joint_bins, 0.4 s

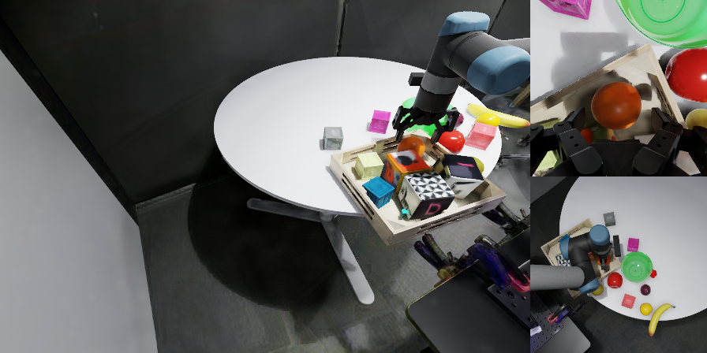R joints -201 -69 124 -145 -90 14, 492 -44 77, 0 1 -100, -57 -82 0, 80. Camera 126 542 548, 66 -23 -71, -41 -91 -8

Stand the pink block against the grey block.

128 129 128 128 128 128 242
